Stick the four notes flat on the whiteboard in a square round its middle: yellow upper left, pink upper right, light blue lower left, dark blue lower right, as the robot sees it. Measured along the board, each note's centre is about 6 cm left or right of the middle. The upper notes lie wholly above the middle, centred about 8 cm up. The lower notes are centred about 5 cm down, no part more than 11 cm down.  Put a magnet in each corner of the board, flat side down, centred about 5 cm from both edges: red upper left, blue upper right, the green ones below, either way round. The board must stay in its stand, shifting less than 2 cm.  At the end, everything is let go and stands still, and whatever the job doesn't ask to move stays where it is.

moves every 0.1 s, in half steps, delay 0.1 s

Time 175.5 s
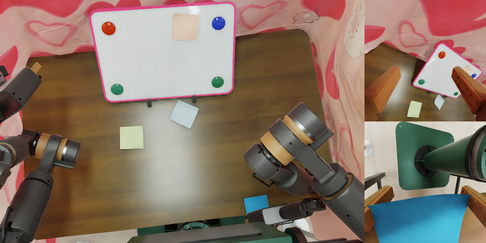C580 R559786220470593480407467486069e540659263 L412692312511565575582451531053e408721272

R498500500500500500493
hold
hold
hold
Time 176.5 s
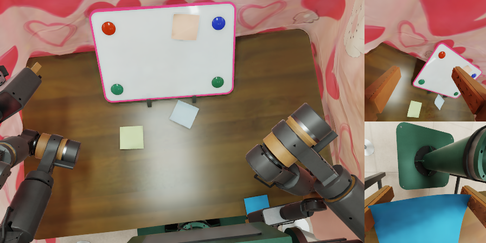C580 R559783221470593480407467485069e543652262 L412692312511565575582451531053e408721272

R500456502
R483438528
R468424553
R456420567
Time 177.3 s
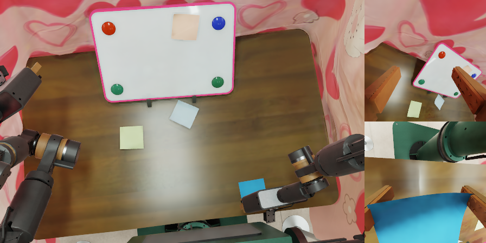C580 R551760233470593480407467485069e581619267 L412692312511565575582451531053e408721272

hold
R495502509e500502502
R481508540506502505490e494502499
R463512578511504509490e484504496
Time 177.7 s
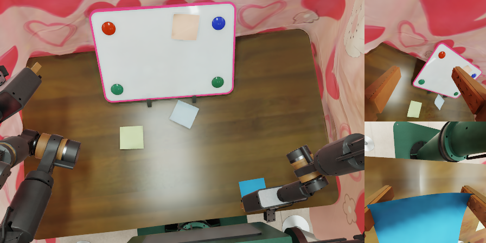C580 R549761236468593481407465485069e580619267 L412692312511565575582451531053e408721272

R451514611515504512490e477504491
R440508636518502514490e469506486
R434498649519502512490e466506484
R430486653519500512490e462508482
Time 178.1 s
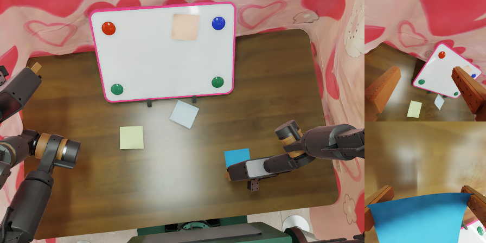C580 R537762264459591493410458484069e574620265 L412692312511565575582451531053e408721272

R430474651519496510490e460510481
R435466644517494508490e462510482
R441456628514492504490e464512482
R447452611512492499490e466510482
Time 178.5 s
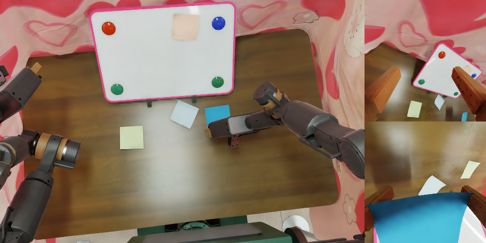C580 R523755294454589502414455476069e567622261 L412692312511565575582451531053e408721272

R455452593512492497490e470510482
R465456575510494497490e476508485
R474466551506496497490e483506490
R485480528e491504495
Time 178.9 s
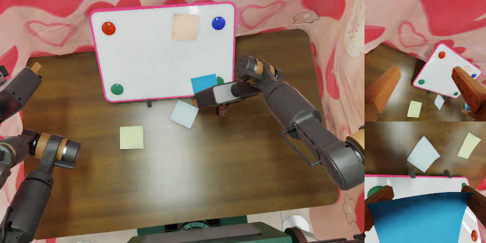C580 R515746311455589506414459469069e561624258 L412692312511565575582451531053e408721272

R495494509e496502498
hold
hold
hold
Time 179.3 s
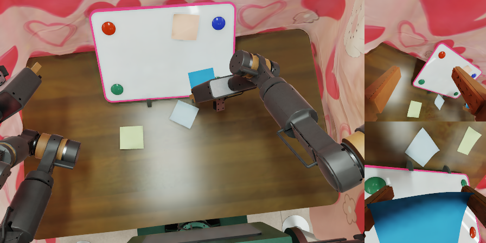C580 R514745312456589506414459468069e559626258 L412692312511565575582451531053e408721272

hold
R499506512500500498490e494508503
R495520540501504492490e477532511
R487534563500508486490e460558519
R476542572500508484490e451574523
R465540562502506484490e450578516
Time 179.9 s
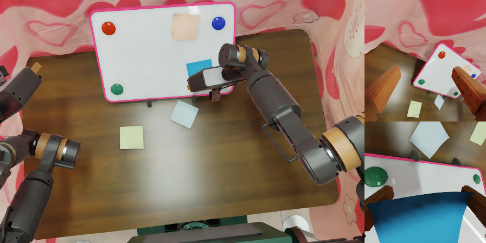C580 R511751324464593508409467474069e553634261 L412692312511565575582451531053e408721272

R463534544502504486490e459570509
R471522523501502490490e473546505
R487510509e490518501
hold
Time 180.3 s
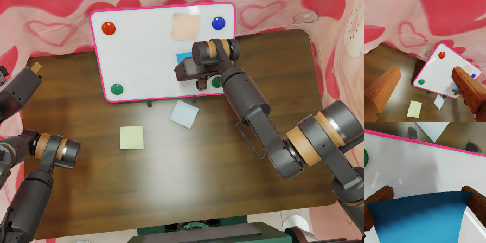C580 R506756330471595509407474476069e547645262 L412692312511565575582451531053e408721272

hold
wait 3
R500502502
R500504504
R500504504
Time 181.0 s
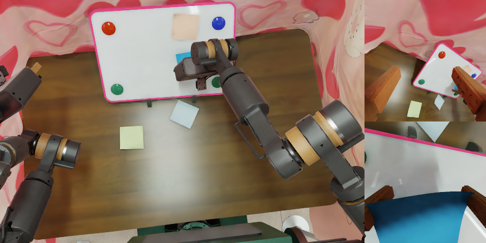C580 R506756330471595509407474475069e547646263 L412692312511565575582451531053e408721272

R500504504500498502490
R500504504
R500504504
R500504504
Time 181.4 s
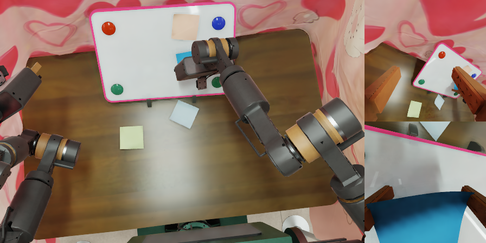C580 R506757331471595508407474474069e547646264 L412692312511565575582451531053e408721272

R500502502
R500504504
R500504504
R500504504
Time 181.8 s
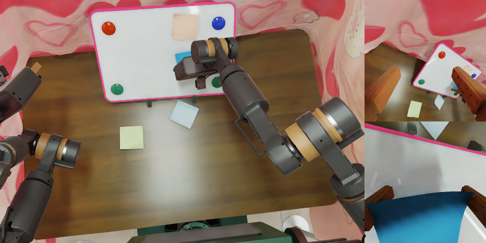C580 R505758331470595508407473474069e547647265 L412692312511565575582451531053e408721272

R500504504
hold
R500502502
hold
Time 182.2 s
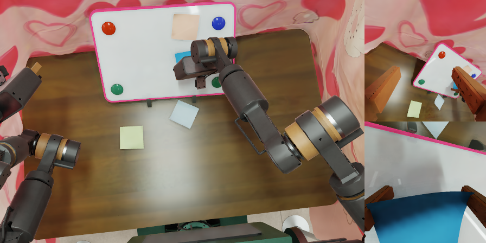C580 R505759332470595508407473474069e547648265 L412692312511565575582451531053e408721272

R502502502
R500502504
R500502504
hold
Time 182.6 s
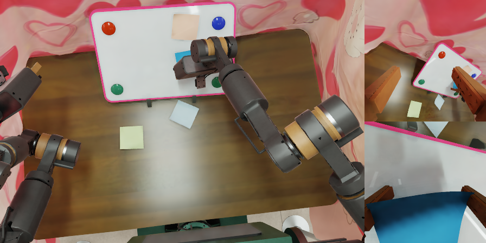C580 R505759332470595508407473474069e547648265 L412692312511565575582451531053e408721272

hold
hold
R500498498
R502496498
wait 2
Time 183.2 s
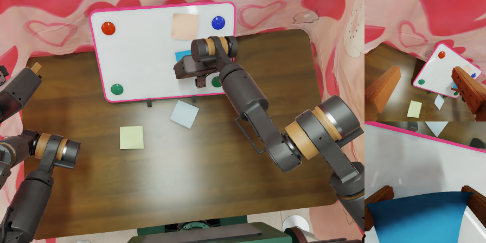C580 R505758332471595509407474474069e547648265 L412692312511565575582451531053e408721272

hold
hold
R500500500500500500514
hold
hold
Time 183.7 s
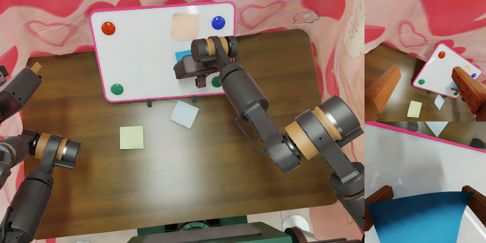C580 R505758332471595509407474474073e547648265 L412692312511565575582451531053e408721272

hold
hold
hold
hold
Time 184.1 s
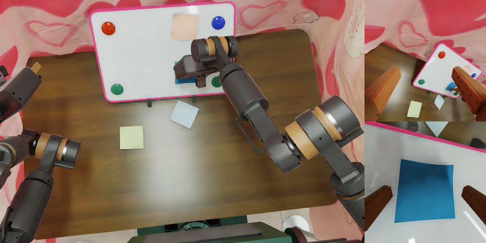C580 R505758332471595509407474474073e547647265 L412692312511565575582451531053e408721272

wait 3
R500494496
R499488492
R501460474
R505436458
R503458476
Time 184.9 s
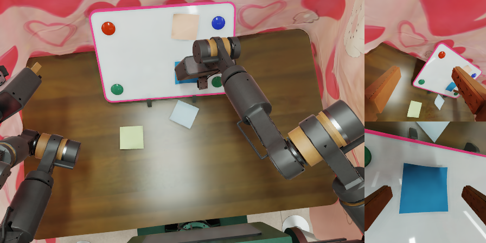C580 R507750327471595509407474475073e547643261 L412692312511565575582451531053e408721272

R500490496
hold
hold
R496502498498502500500e500502500
R487508492496506504500e500506504
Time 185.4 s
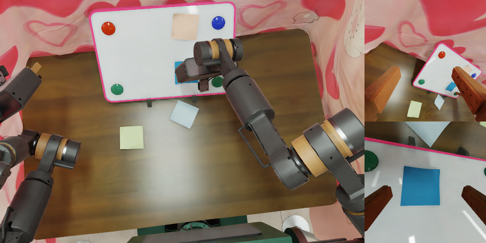C580 R507749326471595509407474476073e547640259 L412692312511565575582451531053e408721272

R476518485491512505500e497510508
R466528478485518506500e497518512
R455534471481524510500e496522516
R450538464479528510500e496526518
